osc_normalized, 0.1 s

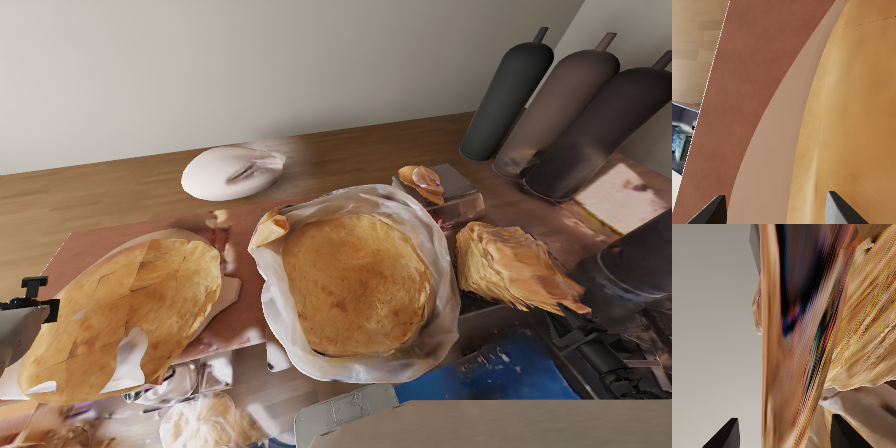R 194 -577 194, 94 -23 -26, -19 26 -95, 41. L 612 881 102, 40 62 -67, 21 -78 -60, 44. Base. Head -15 50. Camera 172 42 782, 62 -17 -77, -26 -97 0

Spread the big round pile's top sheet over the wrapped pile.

[0.040, -0.005, -0.002, 0.002, -0.011, -0.001, 0.07, -0.047, 0.004, 0.096, 0.010, 0.004, 0.013, 0.01, 0.000, 0.000, 0.000, 0.000, 0.000]
